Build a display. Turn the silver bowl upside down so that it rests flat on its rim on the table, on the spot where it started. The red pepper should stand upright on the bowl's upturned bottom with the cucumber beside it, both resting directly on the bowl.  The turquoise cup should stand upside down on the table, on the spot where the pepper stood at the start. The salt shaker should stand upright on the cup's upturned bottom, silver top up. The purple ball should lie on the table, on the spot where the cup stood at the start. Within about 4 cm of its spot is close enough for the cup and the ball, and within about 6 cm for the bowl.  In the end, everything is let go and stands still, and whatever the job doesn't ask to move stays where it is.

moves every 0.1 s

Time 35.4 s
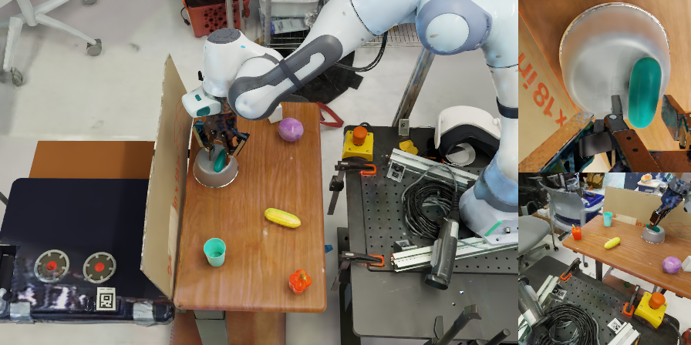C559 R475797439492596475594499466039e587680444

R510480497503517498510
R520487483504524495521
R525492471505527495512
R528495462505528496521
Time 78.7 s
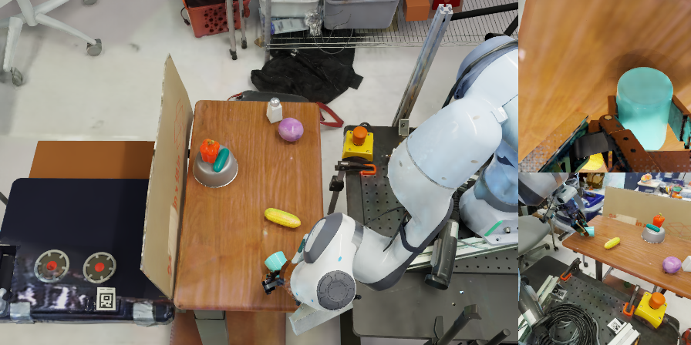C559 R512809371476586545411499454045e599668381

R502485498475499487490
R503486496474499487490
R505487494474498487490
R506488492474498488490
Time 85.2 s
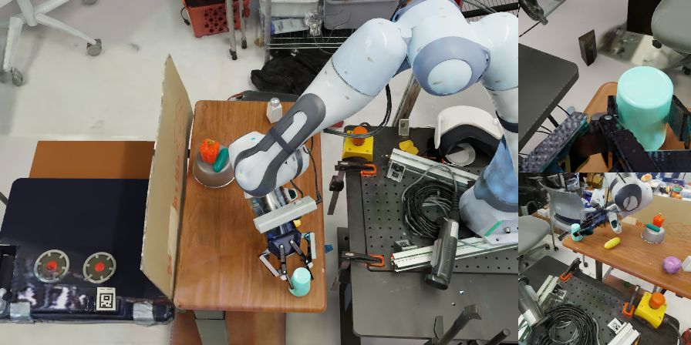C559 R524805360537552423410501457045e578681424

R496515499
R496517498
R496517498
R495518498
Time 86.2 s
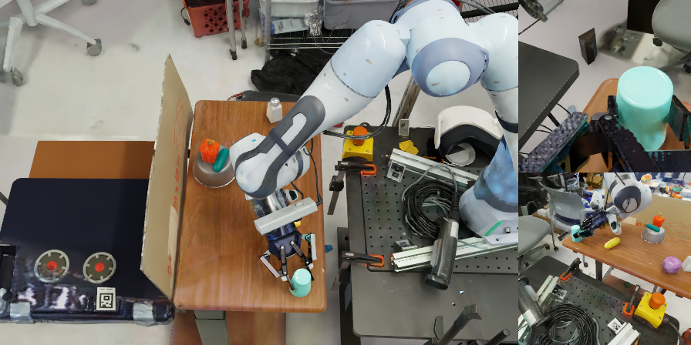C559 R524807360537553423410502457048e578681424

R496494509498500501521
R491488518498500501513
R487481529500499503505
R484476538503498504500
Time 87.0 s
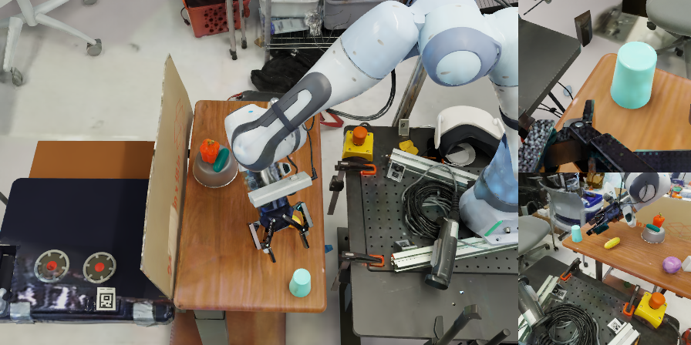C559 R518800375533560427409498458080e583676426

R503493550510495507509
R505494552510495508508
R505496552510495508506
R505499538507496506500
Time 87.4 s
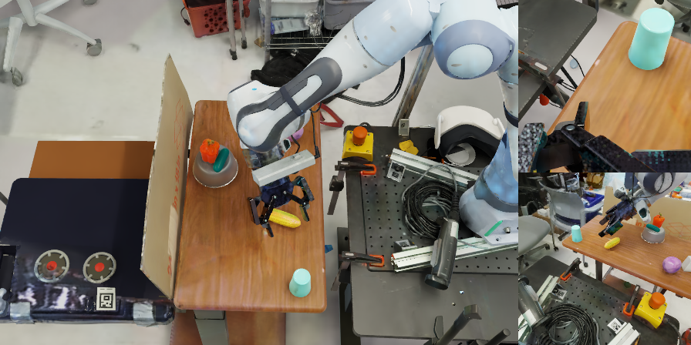C559 R519797390531569434411497455088e588671426

R504500538508496507500
R504502540510496508500
R503502547512495510500
R503501536509496508500
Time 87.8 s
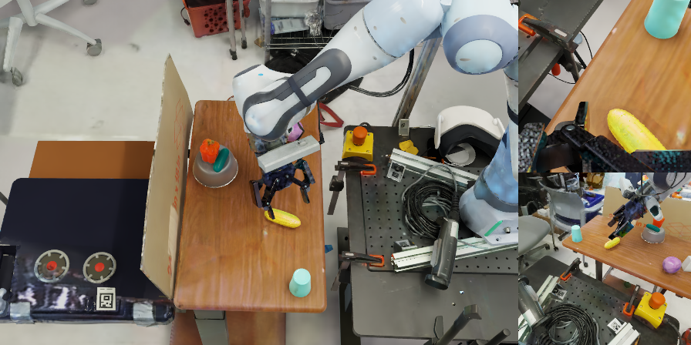C559 R519796401528576442412496453088e591668426

R503499538509496508500
R503500541510495508500
R503501548512494509500
R502501537509495507500
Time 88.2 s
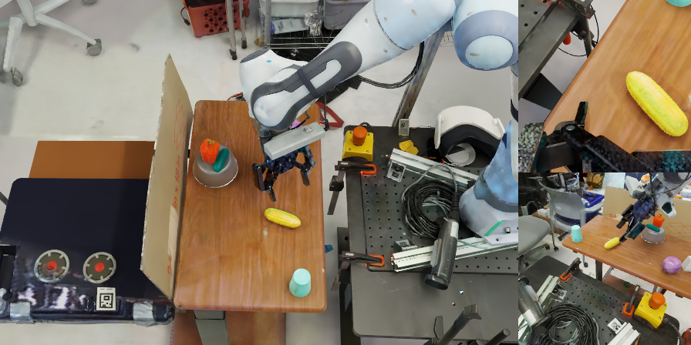C559 R520796413524583450413495451088e595665426

R502500538509495508500
R502500541510495508500
R502500548512494509500
R503500537509495507500
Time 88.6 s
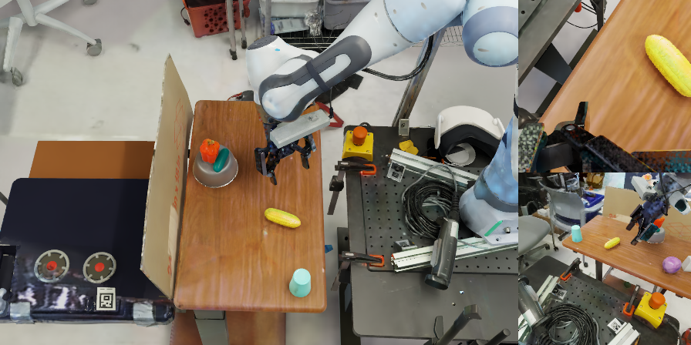C559 R520795424519589459415494448088e599662426

R503500538510495507500
R502500541511494507500
R502500548512493508500
R502500537509494506500
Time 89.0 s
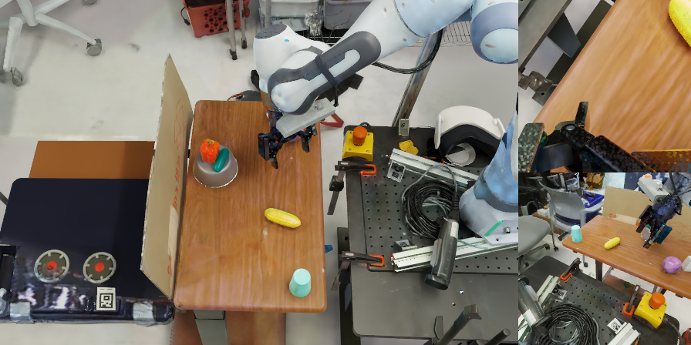C559 R520794436515594469417495445088e602660426

R502500538509494506500
R501500541511494507500
R501500548513493508500
R501500537510494506500
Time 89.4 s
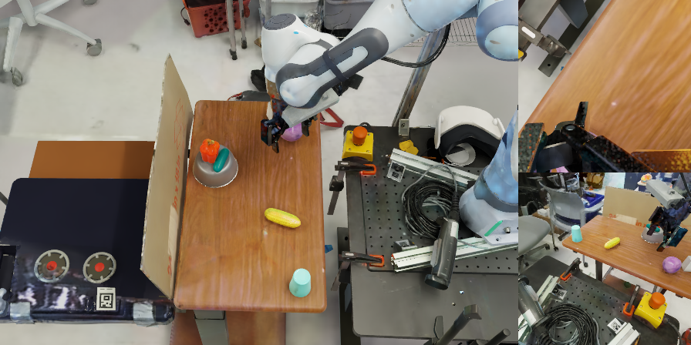C559 R521793448510597479418496443088e604659426

R502499538509494505500
R501499539508494505500
R501500541508494505500
R501501532506495503500
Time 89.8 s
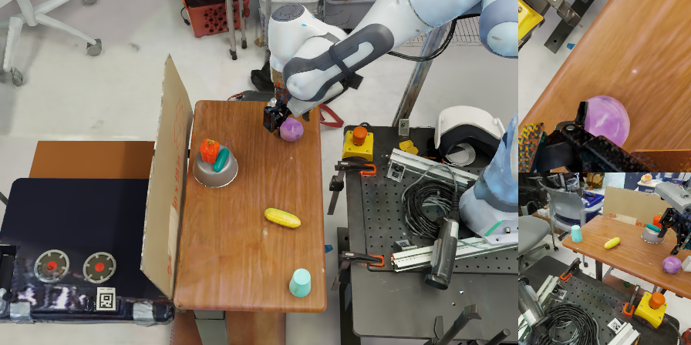C559 R521792458506599486420496441088e606658426

R501503528507495503500
R499504524508494504500
R499505523508494504500
R500505521508494504500
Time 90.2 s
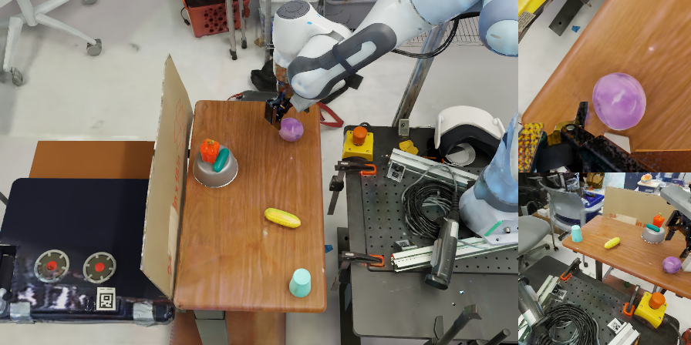C559 R521793465503600492421498439088e607658427

R500504518507495503500
R500506513505495502500
R499508508504496502500
R499510506504496501500
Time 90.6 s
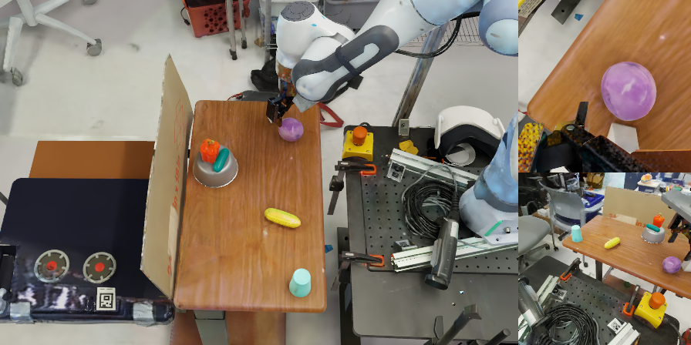C559 R522794468501600496422498438088e607658427

R498512505504496501500
R498512505504496501500
R497511504503496501500
R496509504502497500500
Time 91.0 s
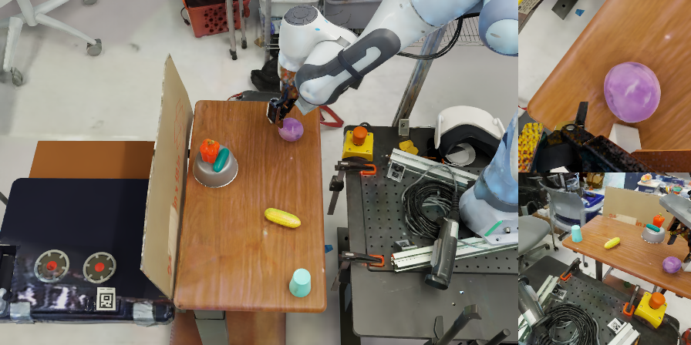C559 R522795468500600498422499437088e607658427

R496508504502497500500
R495507504502497500500
R495507504502497500500
R495507504502497500500
R496507503
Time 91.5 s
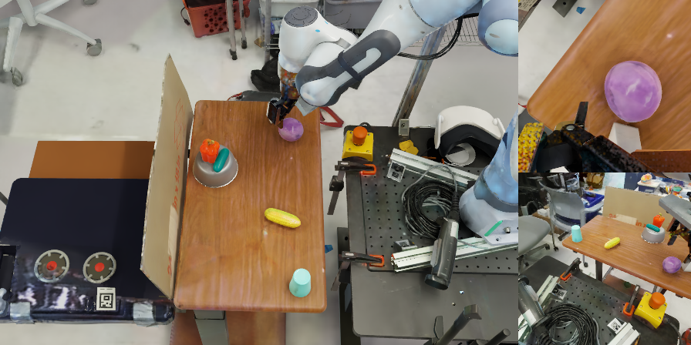C559 R522796468500600499423499436088e607658427

R496506502
R497503502
R497501502
R497499502
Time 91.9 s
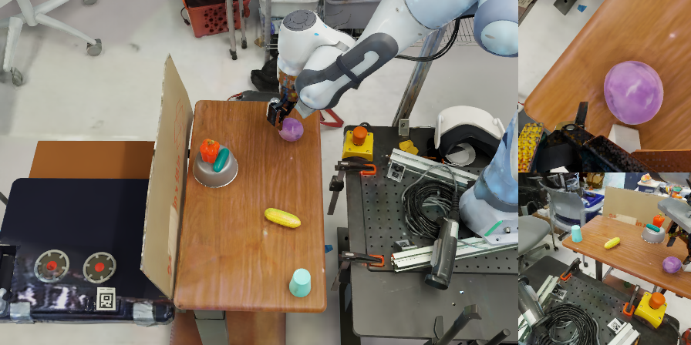C559 R522797468500600500424500435088e605659428

R498498502
R499498501
hold
hold
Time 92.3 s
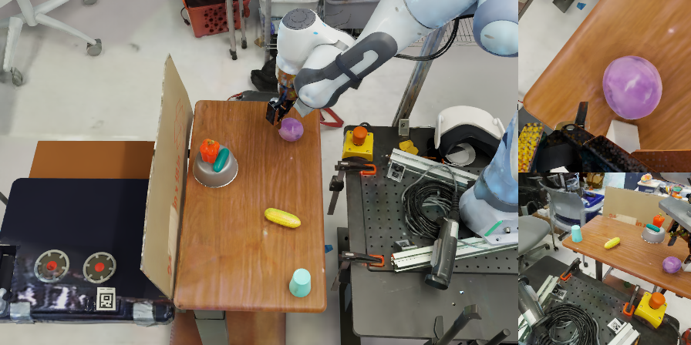C559 R521797469500600500424500435088e605659428

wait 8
R502507500500492499500
R503514501500484499500
R502521501500481499500
R501523502500483500500
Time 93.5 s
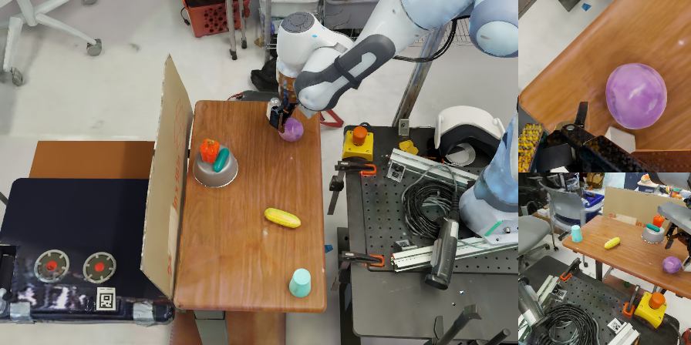C559 R522799469501600499432501427088e604660428

R498523503500486501500
R495519504500489503500
R494516504501493503500
R493513504501496503500
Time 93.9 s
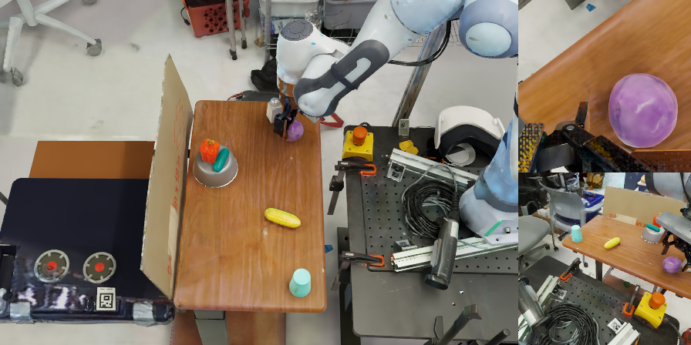C559 R524806468503600499442501419088e601662430

R493511503501498503500
R493511503501499503500
R493511503501499503500
R493509503501500503500
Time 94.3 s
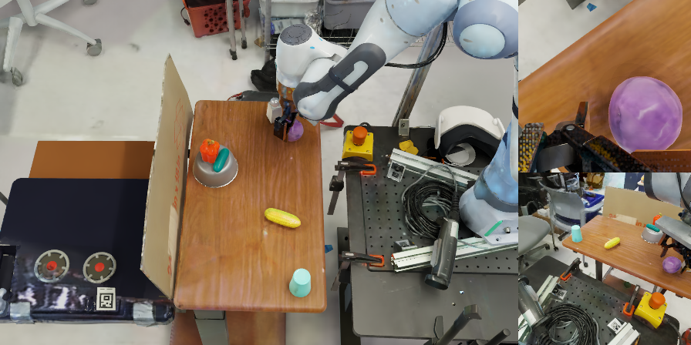C559 R524809468503600499443501418088e599664431

R493506503501500504500
R493503503501500504500
R494502503501500504500
R494501502501500503500
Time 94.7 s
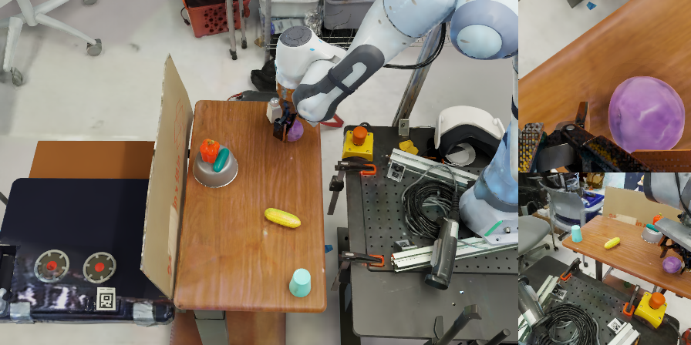C559 R523810469503600499443501418088e598664431

R495501502500500503460
R496501502500500502460
R498501502500500502460
R499501501500500501460
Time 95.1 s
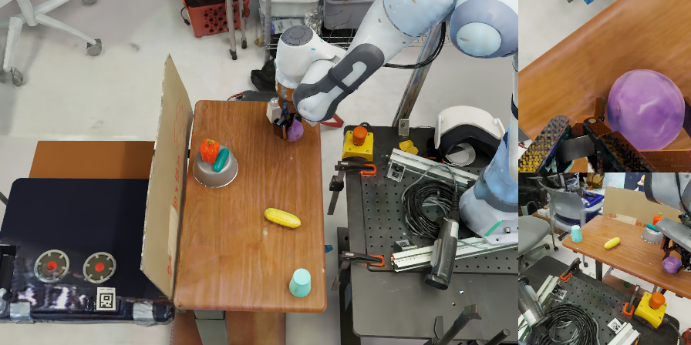C559 R522810469500600499443500418059e598665432

R500501500500500500460
R501500499500500500460
R501500499500500500460
R501500499500500500460
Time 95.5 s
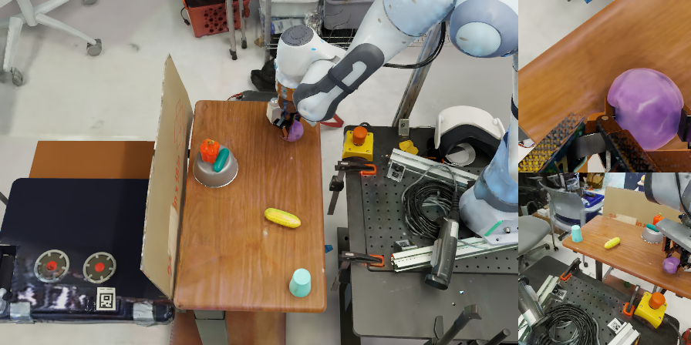C559 R522810470500600499443500418049e598665432

R501500499500500500460
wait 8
R499488497500498500490
R497477494501497500490
R491472482501495500490
R487470470500494500490
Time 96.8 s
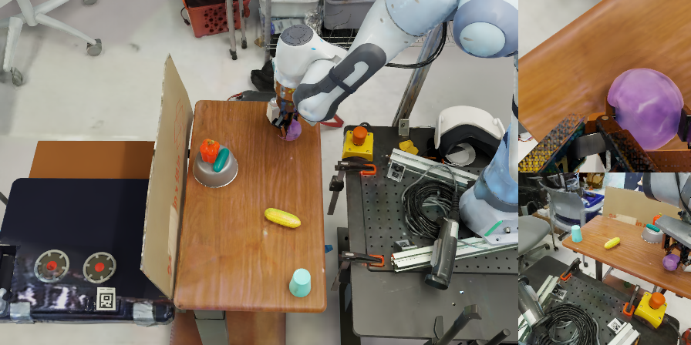C559 R519807468498600500446499416049e599664431

R487473463500494498490
R487477459499495498490
R487481458500495497490
R486483457500495497490
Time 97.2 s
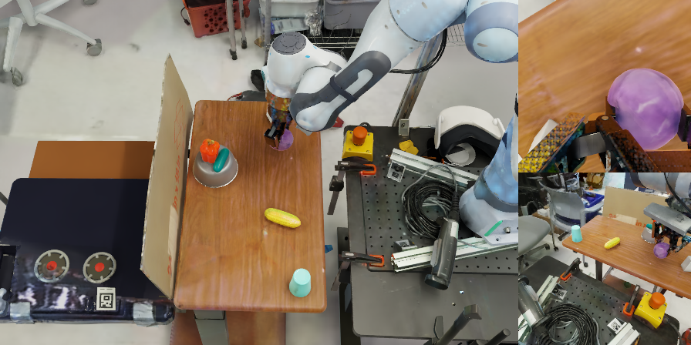C559 R513802455497600500453499412049e600662427

R490486468500497497490
R488487468500497497490
R486488468500497497490
R483488463500496497490
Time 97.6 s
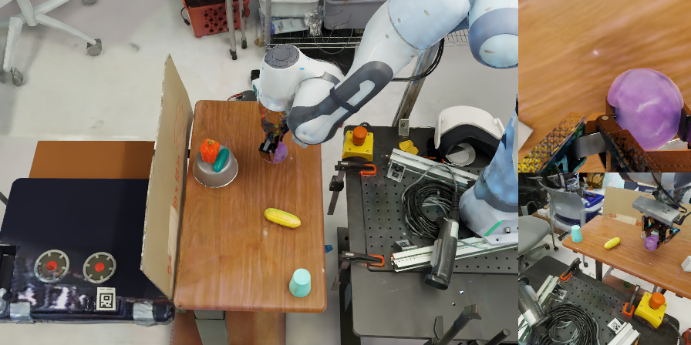C559 R509800445497600500459499409049e600661424

R486489470500498497490
R484492469500498497490
R483494468501497496490
R480496463501496496490
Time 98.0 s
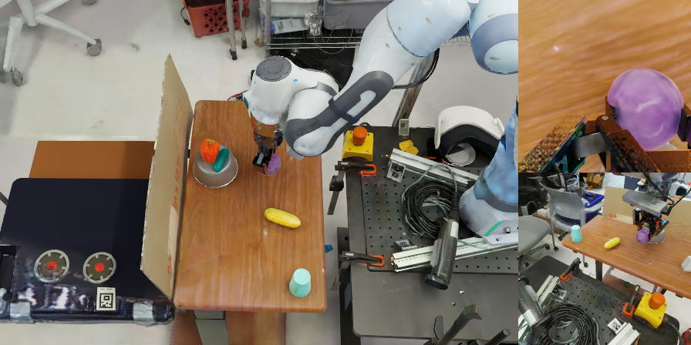C559 R504798434497600500464499407049e599661421

R483497470501498496490
R481499469500498497490
R480500468500497497490
R477500464501496497490
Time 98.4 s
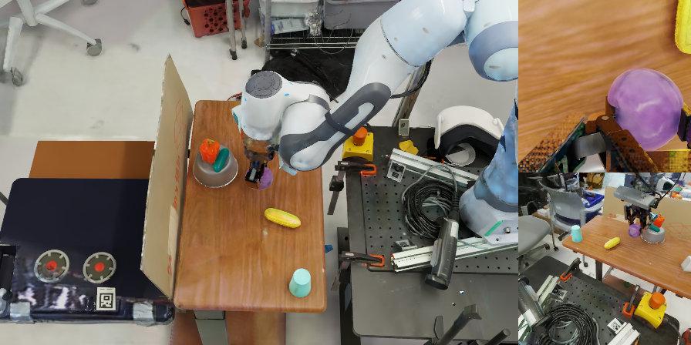C559 R499798424497600499470498405049e597663418

R481500471501497496490
R480500468501497496490
R479500467501497496490
R477500463501497497490
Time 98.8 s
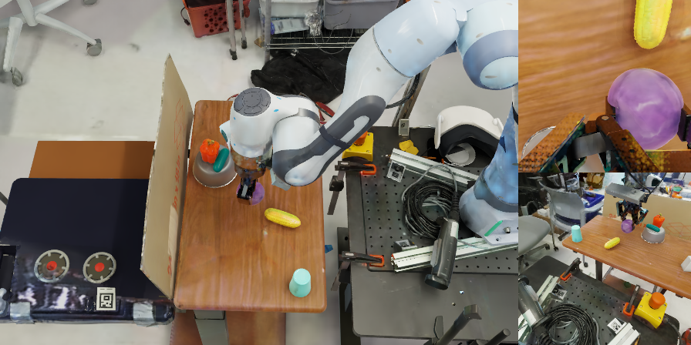C559 R494798413497600499475499403049e593665416

R481501470501498497490
R480502468501497497490
R479504467501497496490
R476505463501496496490
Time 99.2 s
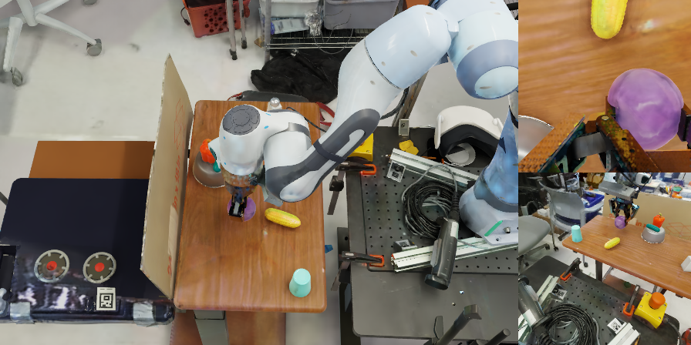C559 R489798403497600499481498402049e589668413

R480504470501498497490
R479506469501498497490
R480507469502498497490
R479508468502497497490
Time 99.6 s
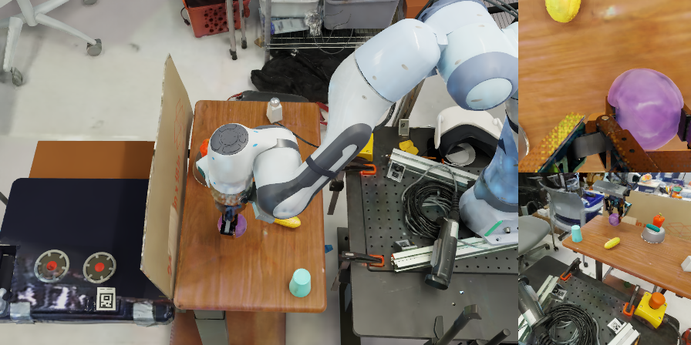C559 R484800393497600499486498401049e585672410

R483506475502499497490
R485507479502499497490
R487506483502500496490
R488506485502500496490
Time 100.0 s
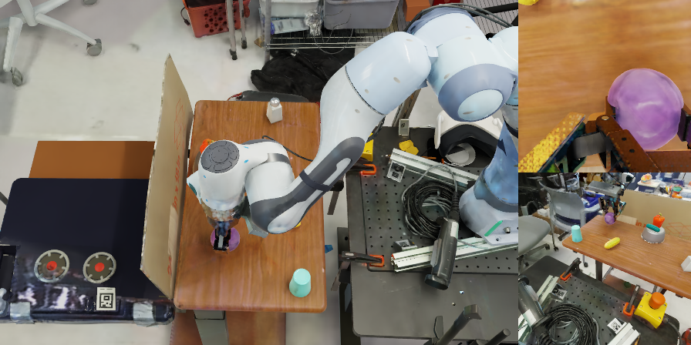C559 R480802386498600499490499401049e582675408

R489505486501500497490
R490504487501500497490
R493506491502500497490
R495507494502500497490
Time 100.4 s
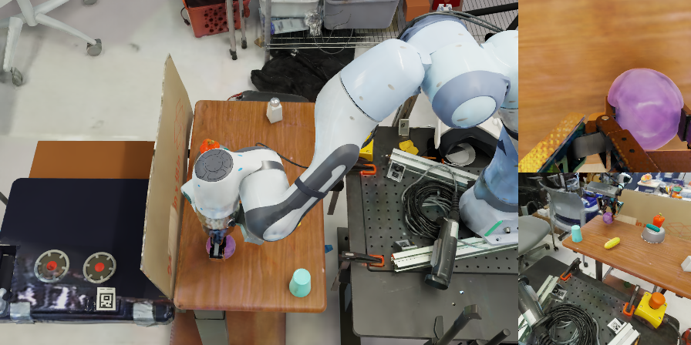C559 R478804382498600498492498400049e579678407

R496508496502500497490
R497509497502500497490
R496508498502500497490
R497505498
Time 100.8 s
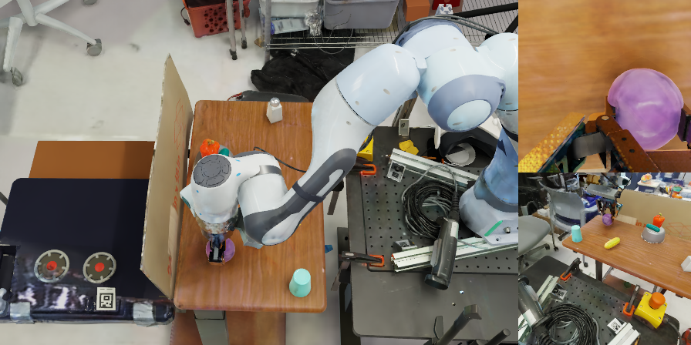C559 R478806381498600499493499400049e578680406

R497503499
R497501499
R498499500
R498499500
